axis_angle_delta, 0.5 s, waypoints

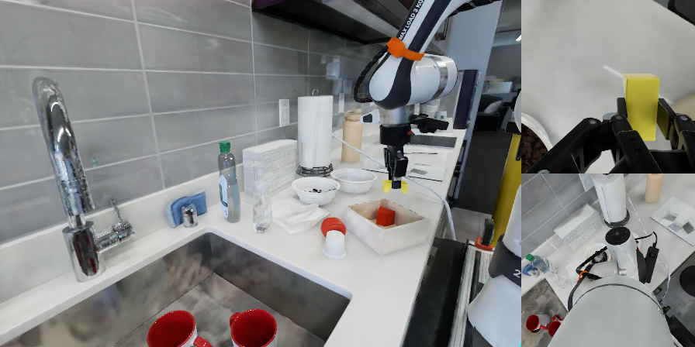R 270 -289 91, -10 -6 -99, -51 86 0, 29. Camera 97 456 353, 65 -70 -31, -74 -67 -4

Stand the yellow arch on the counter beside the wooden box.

position: 0.7 -2.4 -4.7; rotation: 0.02 0.08 -1.00 7.4; gripper: 0.0
